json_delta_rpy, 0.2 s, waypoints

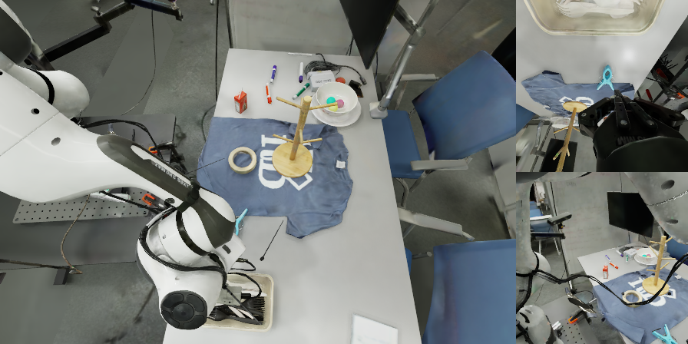R 426 -267 136, 6 50 -86, -99 11 0, 0. Camera 521 -421 856, 3 45 -89, 100 -6 0

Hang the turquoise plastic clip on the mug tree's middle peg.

{"arm": {"position": {"x": 4.5, "y": 2.7, "z": -24.8}, "rotation": {"roll": 0.2, "pitch": 0.3, "yaw": 0.8}, "grip": 0.45}}
